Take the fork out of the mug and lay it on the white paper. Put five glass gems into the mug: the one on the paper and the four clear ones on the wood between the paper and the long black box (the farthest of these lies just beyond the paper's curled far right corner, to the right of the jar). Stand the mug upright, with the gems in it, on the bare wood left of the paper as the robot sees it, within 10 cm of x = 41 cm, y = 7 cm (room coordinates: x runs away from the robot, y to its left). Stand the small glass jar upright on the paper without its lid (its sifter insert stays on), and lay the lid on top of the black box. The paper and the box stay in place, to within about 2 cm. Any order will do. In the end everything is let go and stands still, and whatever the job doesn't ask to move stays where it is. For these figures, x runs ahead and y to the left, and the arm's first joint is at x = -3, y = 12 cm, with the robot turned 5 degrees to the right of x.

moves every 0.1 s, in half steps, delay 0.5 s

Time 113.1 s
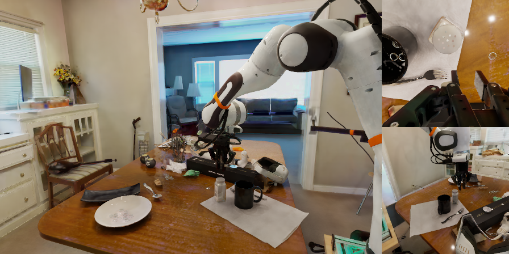C511 R535602488501600503422499563027e577482388

R459568539
R465562528
R469558521495496502500
R474552515495496502500
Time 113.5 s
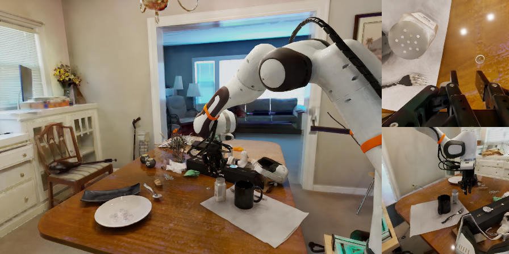C511 R527614497503600503422500563033e568493396

R478548510495496502500
R482546507
R482544505
R483544503
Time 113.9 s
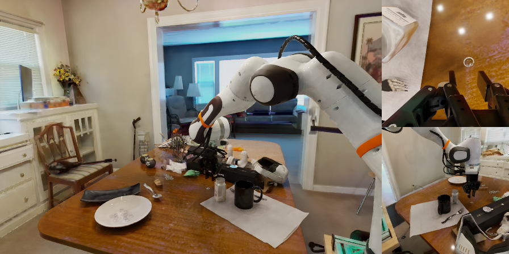C511 R524621501503600503422500562033e565500401

R483544503
R483542503
R483536503
R482530505
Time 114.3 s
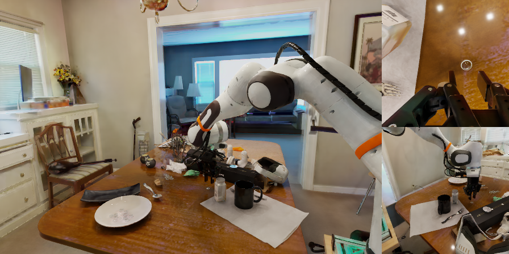C511 R523624502503600503422501562033e564503402

R482528505
R482526505
R482526505
R486524507
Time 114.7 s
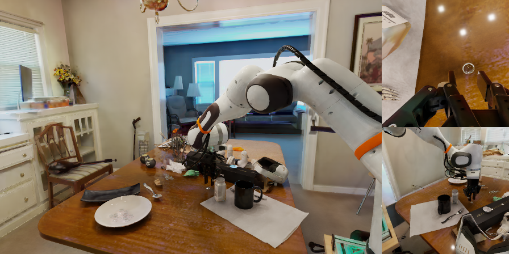C511 R523626501504600502422502562033e563505403

R490518507
R496510505
R497502503
R499496502
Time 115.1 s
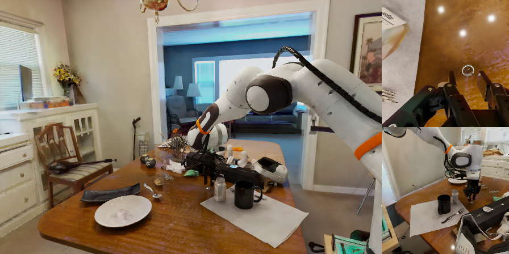C511 R523627501503600501421502562033e563506403

R500494500
R501496498
R502496496
R502498496
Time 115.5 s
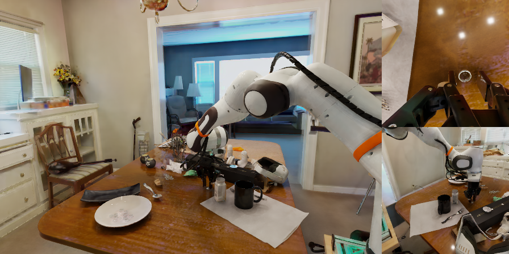C511 R521631502502600501421501561033e562508405

R502498496
R502498496
R502498496
R502498496
R502498496
R502498496
R502498496
R502498496
R502498496
R502498496
R502498496
R502498496
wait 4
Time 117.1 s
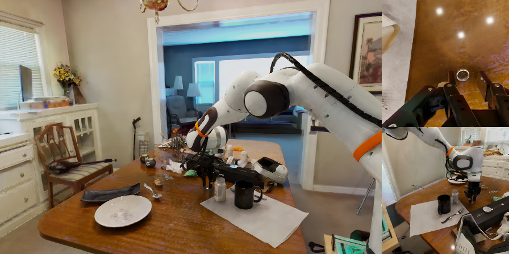C511 R521630503502600501421501561033e562508405

R502506501
R503512503
R503514503
R503514503
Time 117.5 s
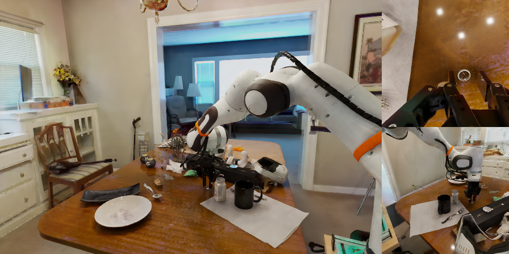C511 R521630502502600501421501561033e562508405

R500516504
R499514506
R499512506
R499510508
R500510509
R500510509
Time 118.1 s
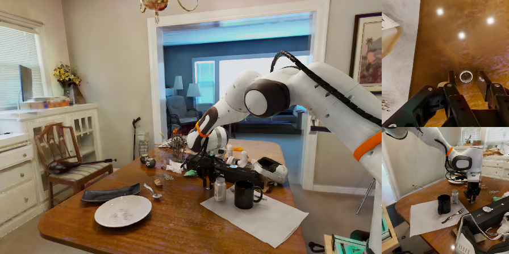C511 R522631502502600501421501561033e562508405

R500510509
R500510509
R499510508
R497506507
R495502506
R495500506
R496498505
hold
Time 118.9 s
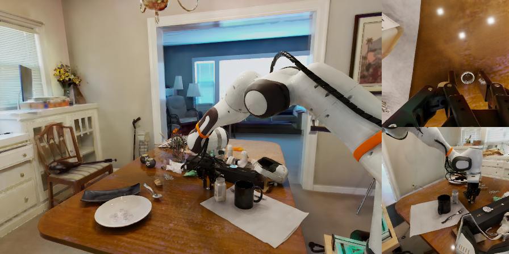C511 R522632502502600501421501561033e562508405

hold
hold
R502500496
R502500496
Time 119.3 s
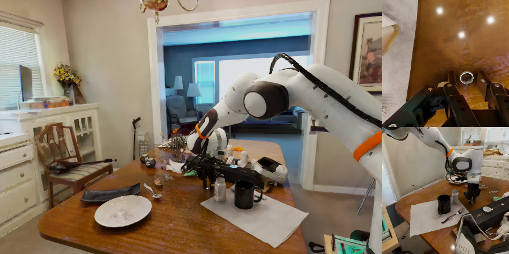C511 R522633502502600501421501561033e562509405

R502500496
R502500496
R502500496
R502500496
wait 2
R501498498500500500467
R501498498500500500467
R501498498500500500470
R501498498500500500479
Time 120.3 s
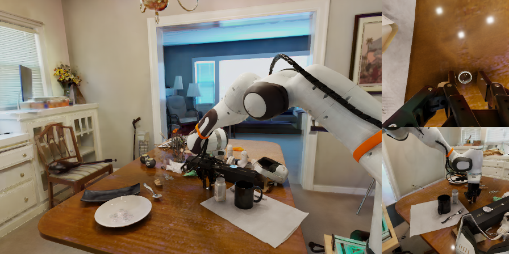C511 R521633503502600501421501561033e562509405

R501498498500500500485
R501498498500500500485
R501498498500500500485
hold
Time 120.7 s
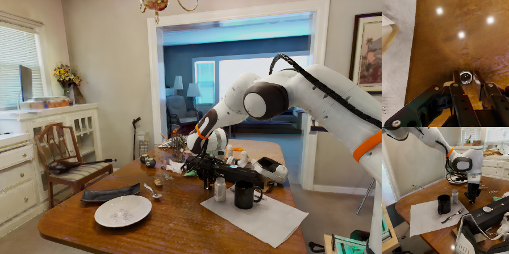C511 R521633503502600501421501561018e562509405

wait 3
R504472495
R507444490
R521424479
R535414465
R551414450
R557420440
R561426433
R561428431
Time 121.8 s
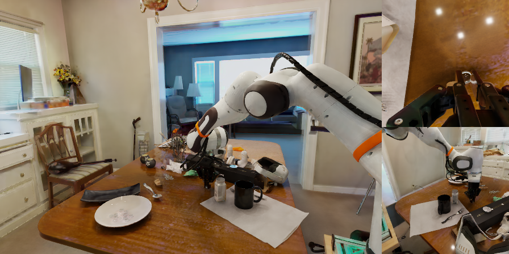C511 R521630503501600501421500561015e563507405

R563428432
R562428434
R562428434
R561430433
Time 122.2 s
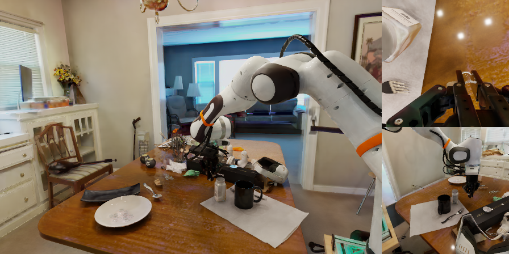C511 R525618499500600501421500561015e567498400

R565450428
R569468424
R572492423
R571506424505504498490
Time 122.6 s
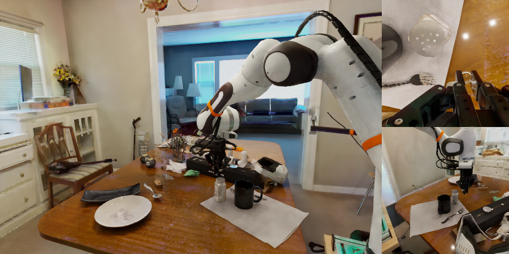C511 R533608491501600500421501561015e573487393

R568512425507504499490
R565510428507504499490
R561506431506504501490
R558504434506504501490
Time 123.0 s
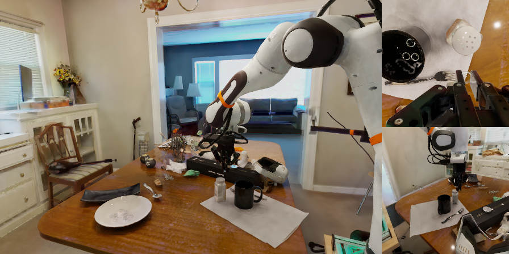C511 R543601480502600499420502560015e582478385

R541522453508504501490
R525536469507504503490
R511536485508504501490
R503538499506504501490
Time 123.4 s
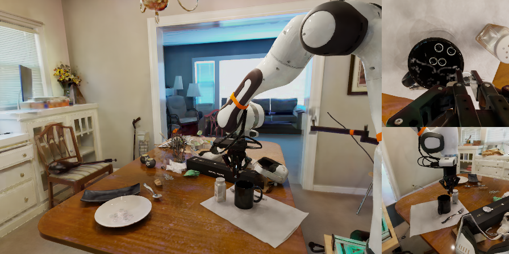C511 R552604471503600498420503559015e588473380

R494538508506504501490
R492538514506504501490
R493538516
R495532515
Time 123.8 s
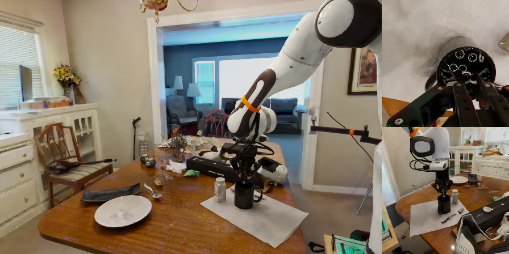C511 R558607464502600499420503560015e594470377

R495526515
R497524516
R497522516
R497524516
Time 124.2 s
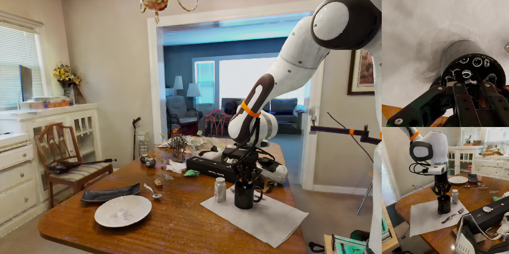C511 R558613462502600499421502561015e591471378

R499522517
R499516517
R501510518
R498506519
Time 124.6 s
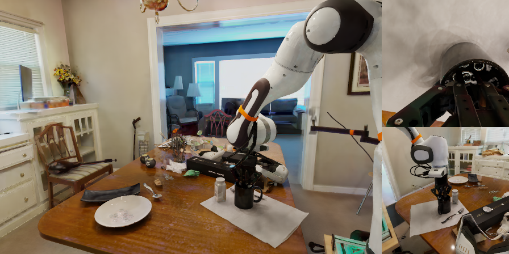C511 R558615462502600499421502561015e589473380

R498504519
R498504519
R500504515
R500504511
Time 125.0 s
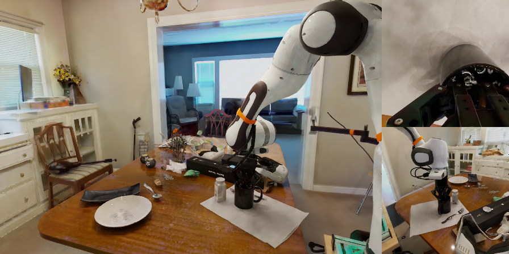C511 R558618462502600499421502561015e587474381

R499502508
R498502504
hold
hold
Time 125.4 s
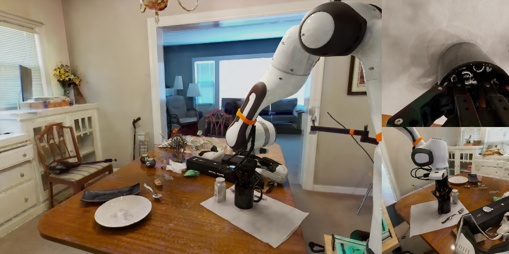C511 R558618463502600501421501561015e587474381

R500498500498500499514
R500498500500500500505
R501498498498500499505
hold
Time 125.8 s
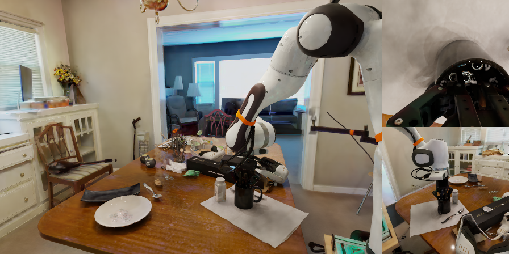C511 R558619464502600502421501561015e586474382

hold
hold
hold
hold
